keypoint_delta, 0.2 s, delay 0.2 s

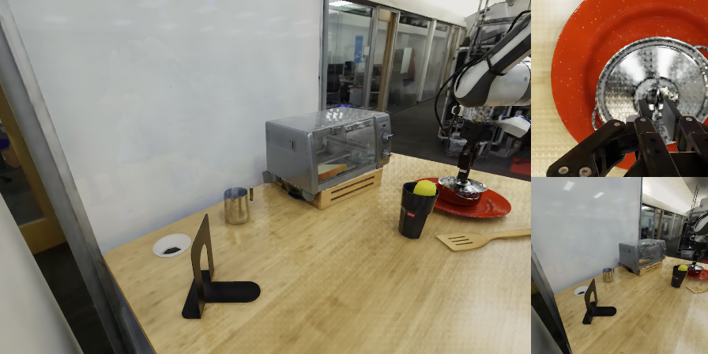R 595 331 719, 0 100 0, -74 0 -67, 20. Camera 419, -1 41 91, 100 3 0

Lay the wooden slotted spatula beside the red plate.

R491470409494500522508500476
